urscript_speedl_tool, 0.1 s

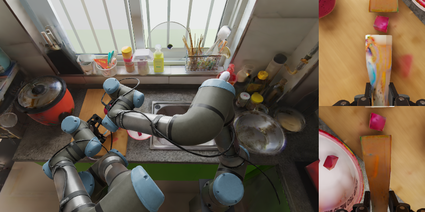R -204 930 586, 8 99 14, -74 -4 67, 28. L -346 960 429, 16 96 24, 78 3 -62, 25. Camera 1187, -1 83 56, 100 2 0

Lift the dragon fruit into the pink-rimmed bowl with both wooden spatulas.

speedl(in_tool([0.010, 0.002, 0.011, 0.00, 0.00, 0.00]), a=5) # right
rq_move(255) # right
speedl(in_tool([0.001, 0.003, 0.013, 0.00, 0.00, 0.00]), a=5) # left
rq_move(253) # left
